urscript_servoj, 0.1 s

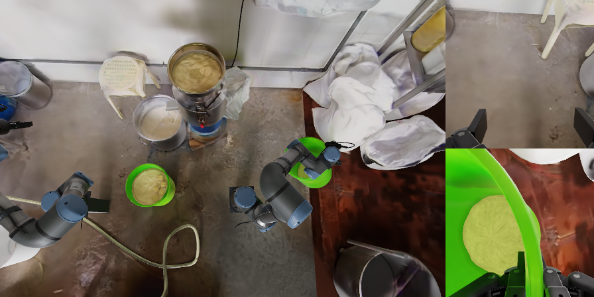R joints -141 -98 -122 -30 80 -35, 200 -1058 399, 7 -37 -93, -33 -89 33, 12. L joints -44 -54 -111 -84 71 40, 374 595 696, 47 2 -88, 3 -100 0, 88. Camera -100 -391 1772, 28 -1 -96, -3 -100 1
servoj([-2.4589, -1.7189, -2.1351, -0.5231, 1.3923, -0.6075]) # right
rq_move(219) # right
servoj([-0.7734, -0.9371, -1.9301, -1.4670, 1.2405, 0.6936]) # left
rq_move(0) # left

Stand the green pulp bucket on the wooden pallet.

servoj([-2.4806, -1.7167, -2.1294, -0.5111, 1.3966, -0.6284]) # right
rq_move(255) # right
